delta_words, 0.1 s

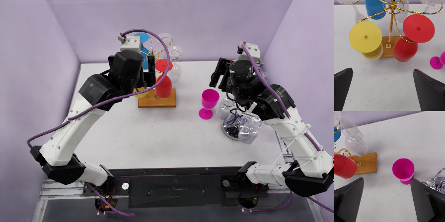R 192 554 491, -4 38 93, 97 24 -5, 72. L -113 541 500, 7 42 90, 100 -5 -6, 91. Camera 954, -2 84 53, 100 2 0

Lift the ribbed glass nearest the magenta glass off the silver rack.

R right 18 down 34 near 4 tipnear 9 cw 3 tipright 3 open 1
